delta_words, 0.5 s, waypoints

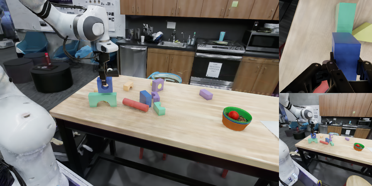R -178 337 720, 0 100 0, -11 0 99, 34. Camera 494, 1 49 87, 100 -2 0

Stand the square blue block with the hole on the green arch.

R left 10 up 3 away 10 cw 4 close 34
